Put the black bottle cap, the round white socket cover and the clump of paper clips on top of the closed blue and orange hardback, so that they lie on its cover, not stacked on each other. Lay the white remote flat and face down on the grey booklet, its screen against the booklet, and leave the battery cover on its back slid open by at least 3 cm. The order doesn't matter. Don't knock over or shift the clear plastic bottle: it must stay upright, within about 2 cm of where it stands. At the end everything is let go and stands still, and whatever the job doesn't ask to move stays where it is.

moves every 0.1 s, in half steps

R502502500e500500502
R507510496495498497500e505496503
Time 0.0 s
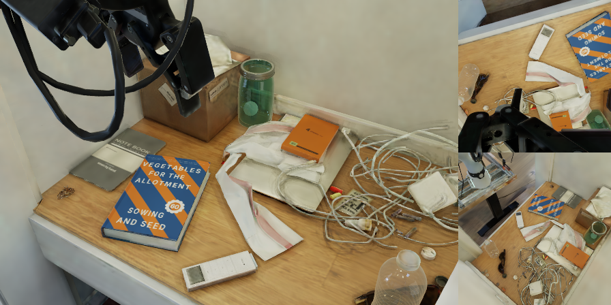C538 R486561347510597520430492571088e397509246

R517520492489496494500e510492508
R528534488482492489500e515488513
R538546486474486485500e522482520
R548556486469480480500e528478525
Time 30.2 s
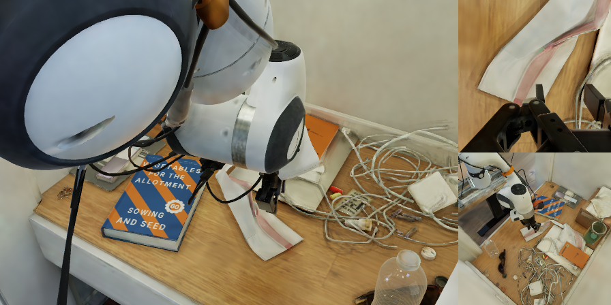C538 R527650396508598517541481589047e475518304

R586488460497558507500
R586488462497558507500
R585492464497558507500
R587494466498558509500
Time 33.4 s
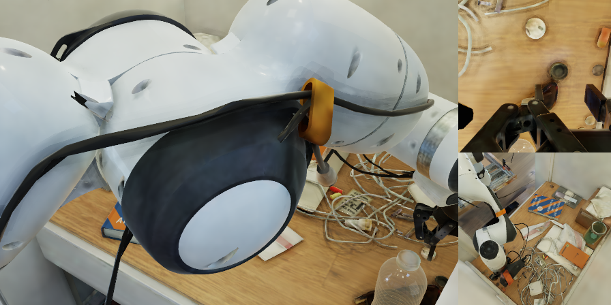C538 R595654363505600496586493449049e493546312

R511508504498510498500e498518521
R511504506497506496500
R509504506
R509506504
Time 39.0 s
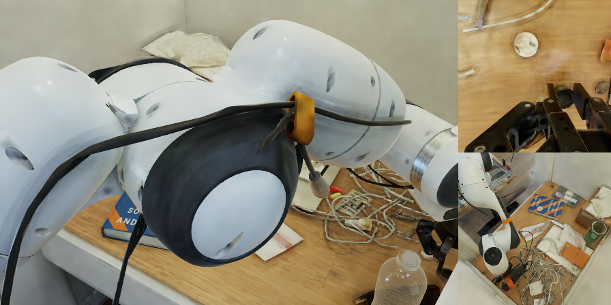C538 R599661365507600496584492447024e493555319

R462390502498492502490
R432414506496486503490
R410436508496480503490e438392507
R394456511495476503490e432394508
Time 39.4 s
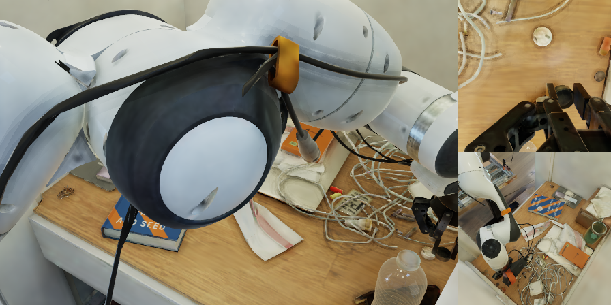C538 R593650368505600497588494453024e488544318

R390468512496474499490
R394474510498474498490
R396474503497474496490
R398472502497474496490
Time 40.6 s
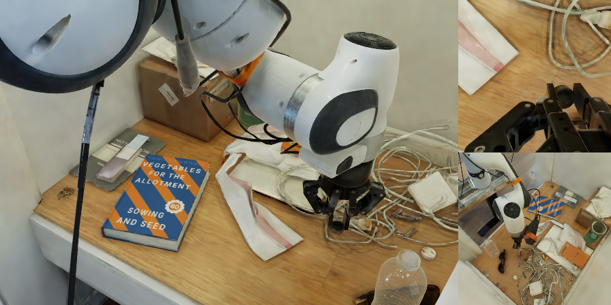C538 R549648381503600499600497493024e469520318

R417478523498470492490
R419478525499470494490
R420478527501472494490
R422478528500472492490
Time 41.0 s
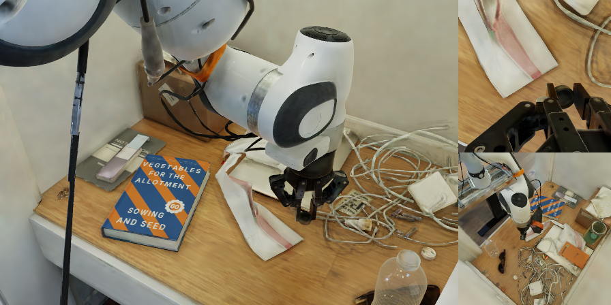C538 R537648386503600500600497506024e464517318

R424478528500472492490
R424478528500472492490
R424478528500472492490
R424478530500472492490
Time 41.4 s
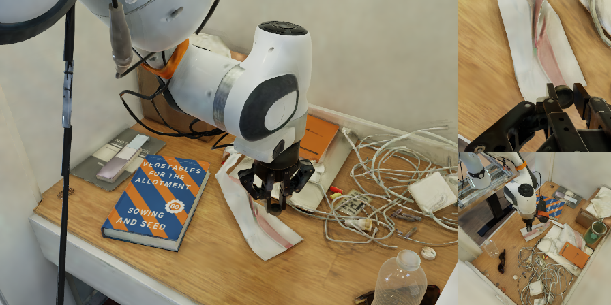C538 R523648392503600501598497522024e459514318

R424478530500472492490
R425478532500470492490
R427480531502470491490
R429480531503472493490
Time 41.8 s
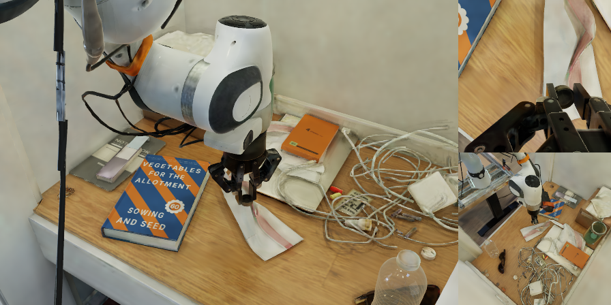C538 R509648398503600501593497536024e455512318

R429480531503472493490
R429480533502472491490
R430480535502472491490
R428480535502472491490
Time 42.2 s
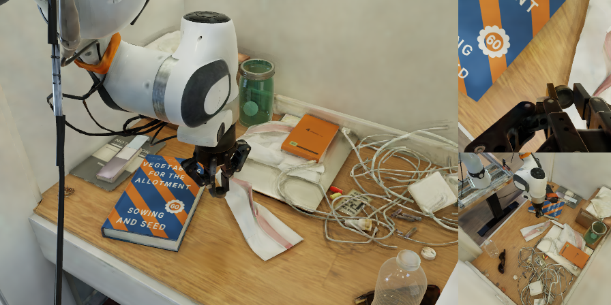C538 R496648403503600502587496549024e452511319

R428480535502472491490
R430480535502472491490
R430482537502472491490
R432486536502472491490
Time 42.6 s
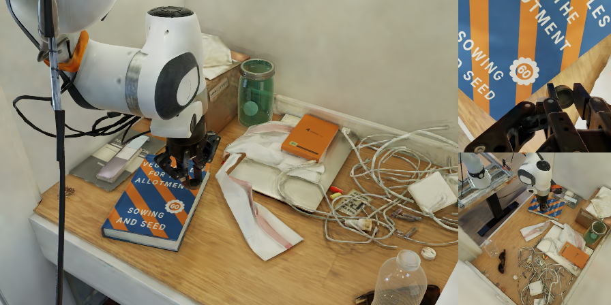C538 R484648408503600503580496559024e449511320

R432488538503472493490
R459488527503480493490
R478508521505484493490
R493524516505488493490
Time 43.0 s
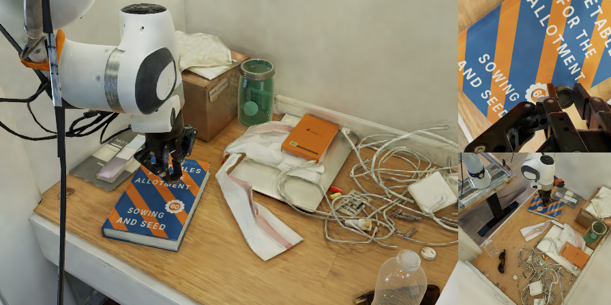C538 R474648413503600504573495568024e446511321

R498536513503488493490
R503532514503492493490
R505530515503494493490
R509526514503496493490
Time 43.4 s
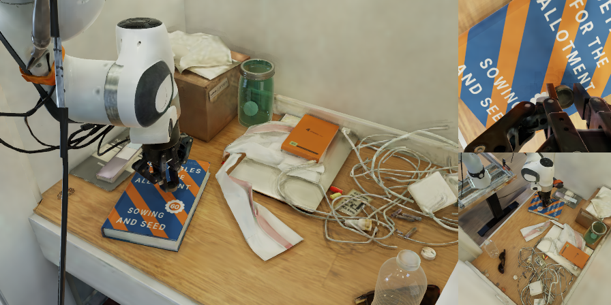C538 R472653412504600504570495572024e447512324

R513522514503498493490
R515520515503498493490
R517514515503500493490
R517512515503500493490
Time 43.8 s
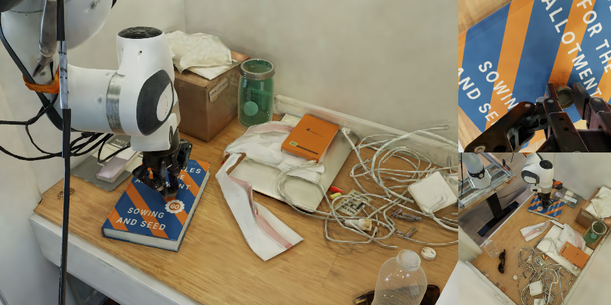C538 R472657412503600504569495573024e448514325

R518512517503500493490
R518514517503500493490
R518512517503500493490
R518508517503500493490
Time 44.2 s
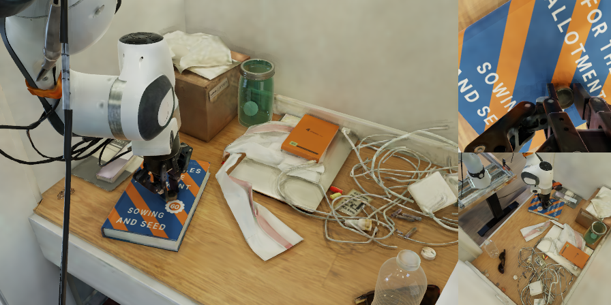C538 R472659412503600504568495573024e449515326

R518502519503500493490
R516500519503502493490
R518498519503502493490
R518498519503502493490
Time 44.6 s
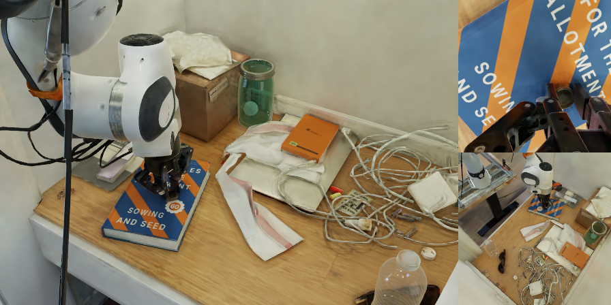C538 R472660412504600504568494573024e449515327

R514498518503502493490
R509500513
R504500507
hold
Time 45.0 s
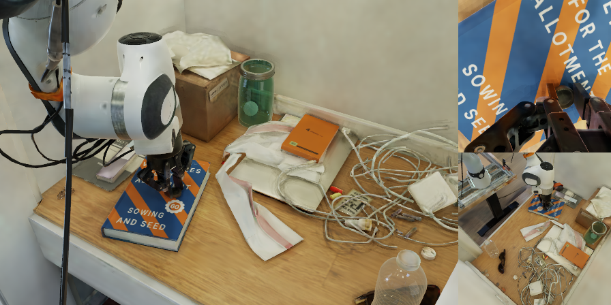C538 R474660414506600505568492573024e448516328

hold
hold
hold
hold
hold
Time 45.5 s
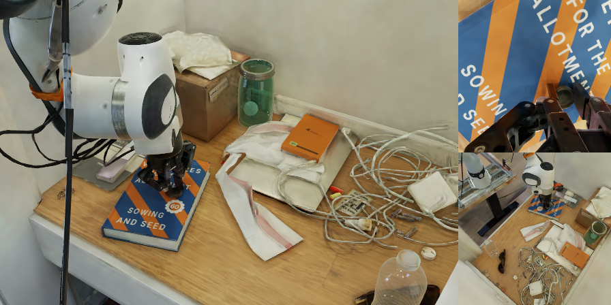C538 R474660414507600505569492572024e448516328

R500500498500500500522
R500498498500500500522
R500498498500500500522
R500498498500500500513
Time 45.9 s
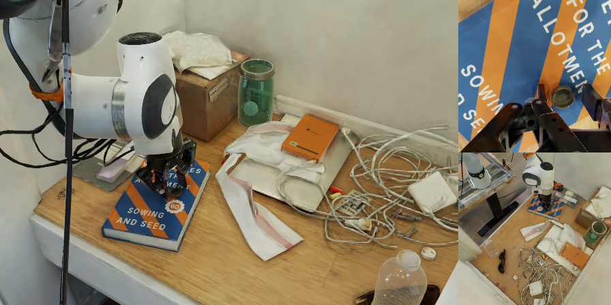C538 R474660414507600505569492572045e448516328

R500474498
R500450498
R513428493
R523412485
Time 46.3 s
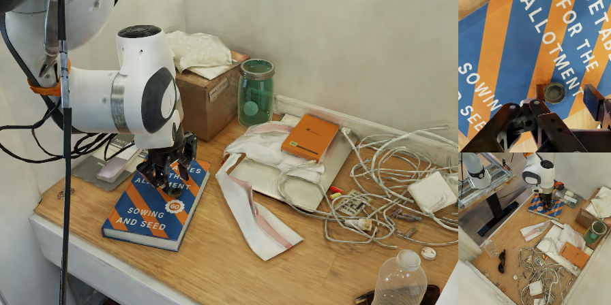C538 R475655416508599507569489572047e448515326

R545426470
R563446460497500505500
R574470454495498507500
R578486453495498507500
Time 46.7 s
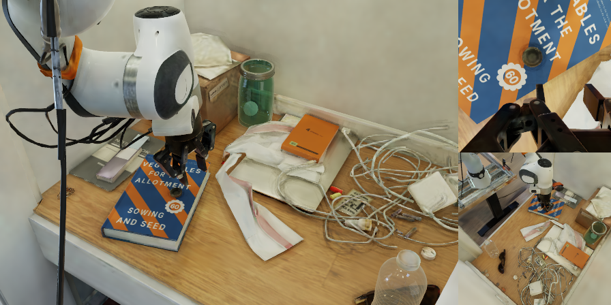C538 R485648413509599507570488571047e448511321

R577492456495498507500
R576494462495498507500
R577494466497498507500
R579496469497500507500
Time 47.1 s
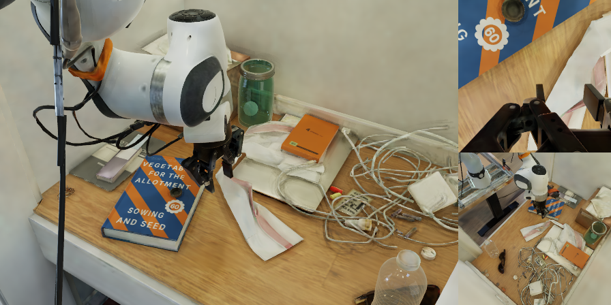C538 R500647407510599507571488570047e453512319

R581498469497502507500
R582502471500506508500
R582504473500510508500
R583506475500514508500
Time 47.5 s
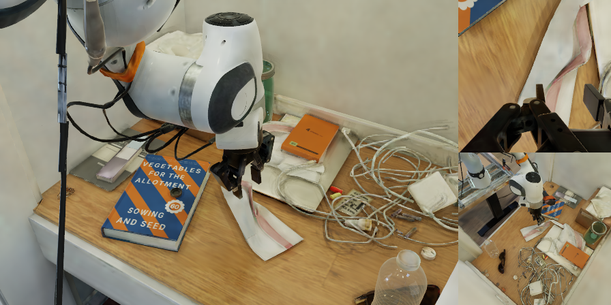C538 R513646402510599507575488566047e457513317

R583506475502518510500
R581506477502522510500
R583506475504524509500
R583506477504526509500
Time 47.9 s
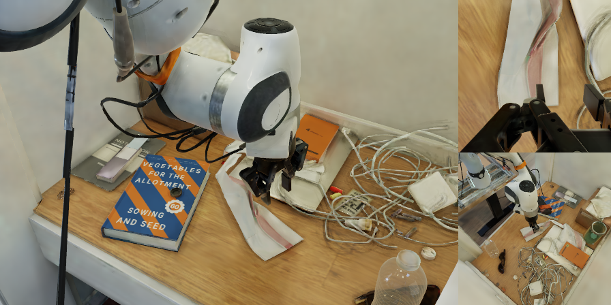C538 R525647398510599508581487557047e461514317

R583506477504528509500
R583506477504530509500
R583506479504530511500
R581506479504532511500
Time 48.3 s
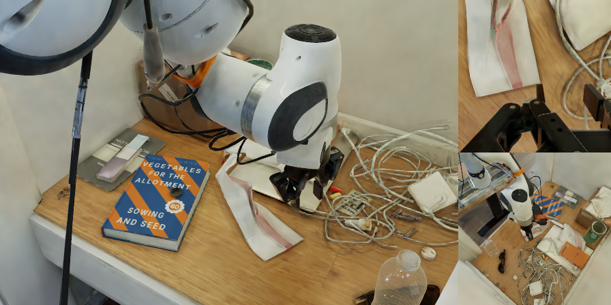C538 R541647393511599509590486542047e466518316

R584506481506532511500
R584506481506532511500
R584508481506532511500
R584508481506532511500
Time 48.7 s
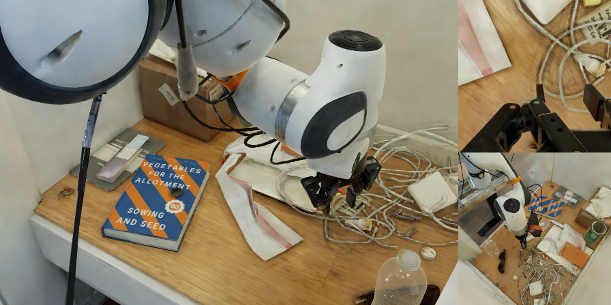C538 R555647388511599511595486527047e471521316

R584508483506534511500
R584508483506534511500
R584508483508532511500
R585508485509532513500
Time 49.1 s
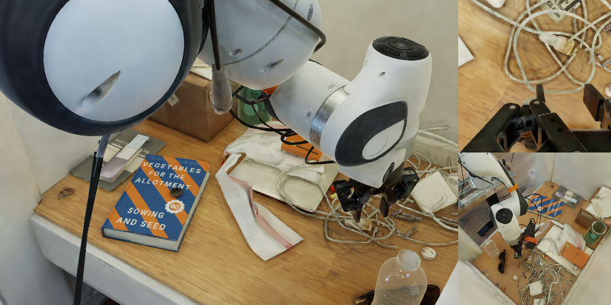C538 R567647384512599511598487513047e476525316

R585510485509532513500
R587510484509532513500
R587510486509532513500
R583510487509532513500
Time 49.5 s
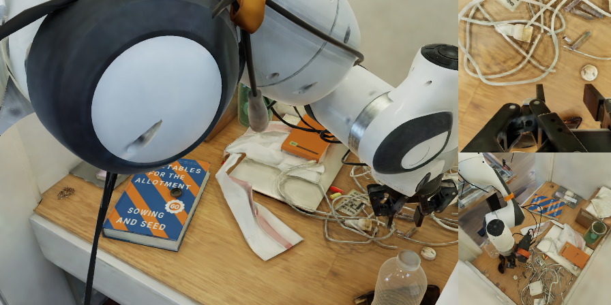C538 R582647379512599512599489494047e482532316

R562510495508524511500
R553516499508520511500
R543518501508518511500
R539520502508518511500
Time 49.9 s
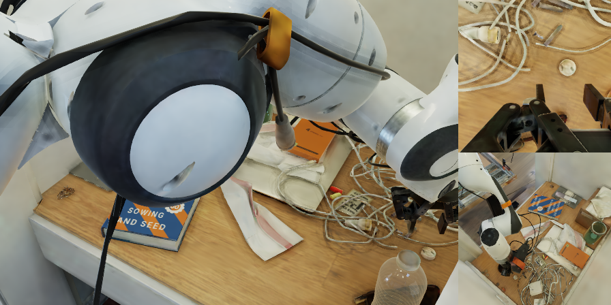C538 R590648377512598513598490483047e486538316

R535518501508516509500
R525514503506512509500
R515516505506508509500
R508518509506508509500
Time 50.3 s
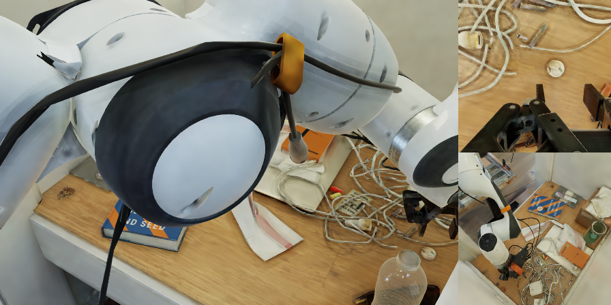C538 R595650377512598514597491478047e489542316

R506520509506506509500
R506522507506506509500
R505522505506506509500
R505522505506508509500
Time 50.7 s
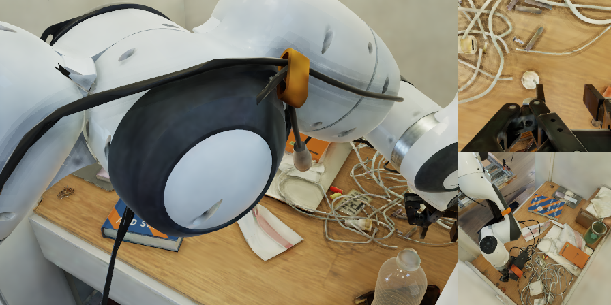C538 R596653377512598514597491475047e490545316

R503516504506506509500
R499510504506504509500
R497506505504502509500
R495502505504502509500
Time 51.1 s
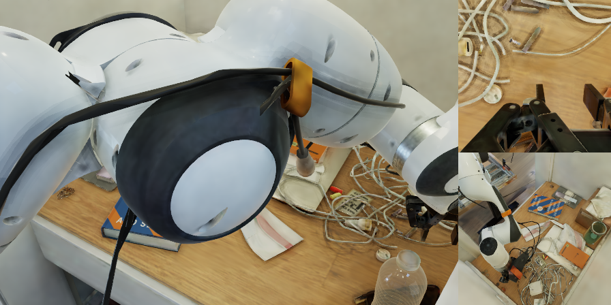C538 R597654377512598514596492474047e490546317

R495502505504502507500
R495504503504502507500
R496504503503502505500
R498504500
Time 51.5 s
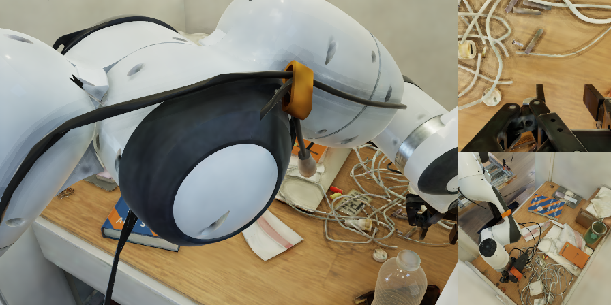C538 R597654378510598515596495473047e491547317

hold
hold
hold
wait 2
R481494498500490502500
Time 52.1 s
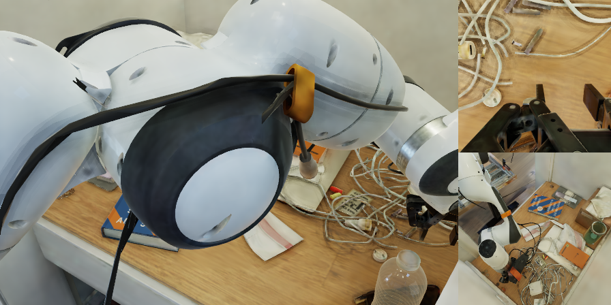C538 R597655378509598516596495472047e491547317

R464492493501482504500
R436488489500472508500
R419484484500468510500
R423480483500472508500
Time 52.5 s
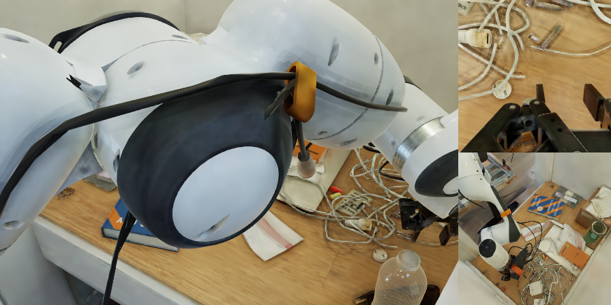C538 R592655378505599516599498484047e491546316

R423478483500474508500
R427480482500476508500
R429484482499478506500
R435486483499482506500
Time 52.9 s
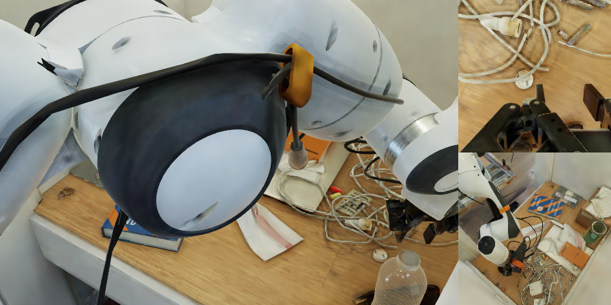C538 R585654377500599517600501496047e489541314

R445488483499486504500
R452488483499488504500
R456488485498488502500
R456488485500488502500
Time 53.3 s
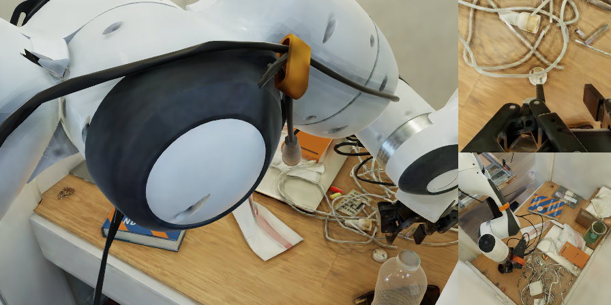C538 R581655377497599517600503501047e488539313

R458488484500490502500
R458488484500490502500
R467488486500492502500
R473488487
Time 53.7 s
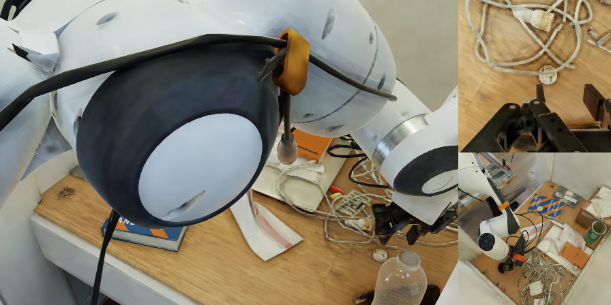C538 R578655376495598517600504505047e488537312

R477488488
R479488488
R479488488
R482488489
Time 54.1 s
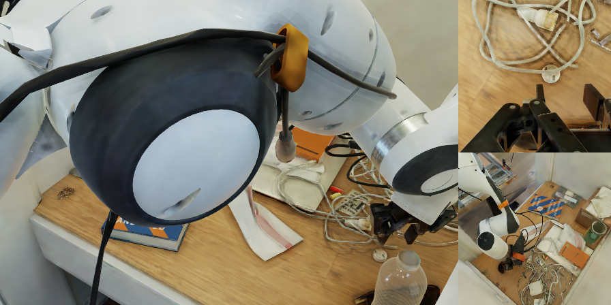C538 R576654376494598517600504507047e487536312

R486494491
R491500494
R497504496
R502506500
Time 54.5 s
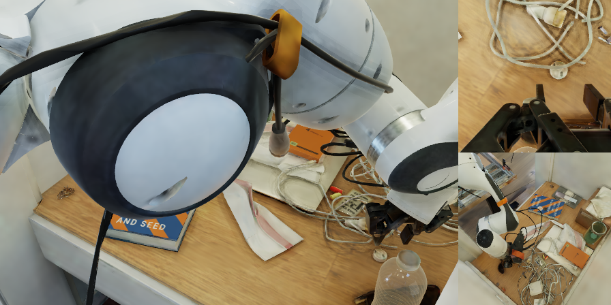C538 R574653375494598517600505507047e486533311

R506506501
R509504502
R507502503
R507502503
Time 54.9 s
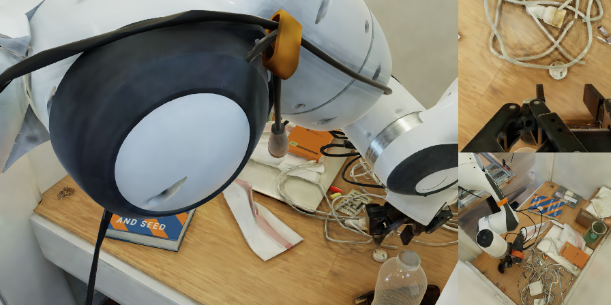C538 R574653375494598517600505507047e486533311

R506502501
R504502501
R504502501
R505502503
R503518505
R504534507
R502550512
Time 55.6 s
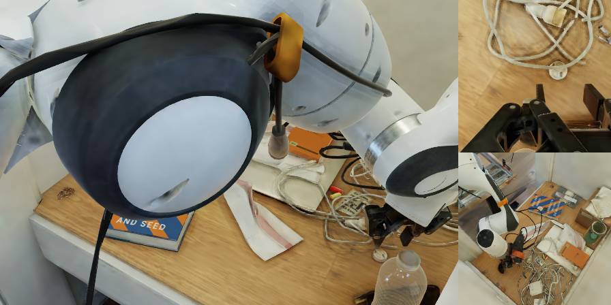C538 R574654375495598517600504507047e486534311

R503558514
R504546511
R507540513
R507534513
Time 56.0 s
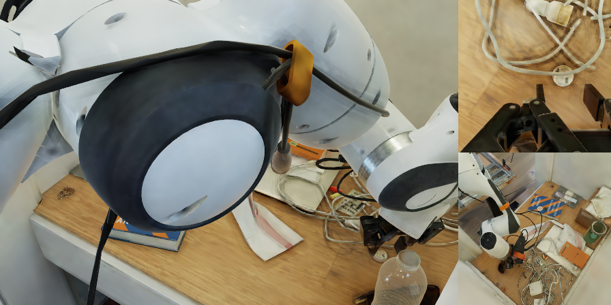C538 R574661376494598517600505507047e488537312

R506526511
R506526511
R506524511
R506522511
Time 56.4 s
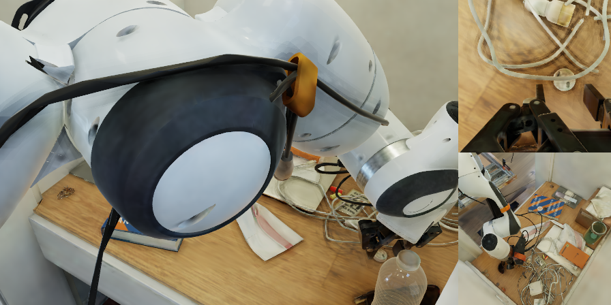C538 R574664376494598517600505507047e489539313

R504524511
R504524511
R504524509
R506520509
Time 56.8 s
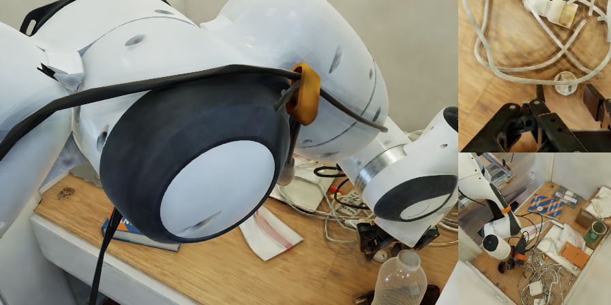C538 R574666377494598517600505507047e490541313

R506514509
R506510509
R506506507
R504506507
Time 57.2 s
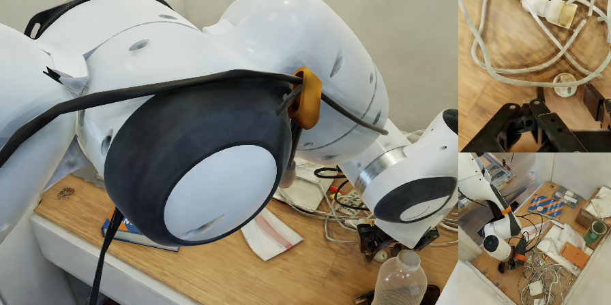C538 R574667377494598518600505507047e490542313

R503506505
R503506504
R502504500
R502502498
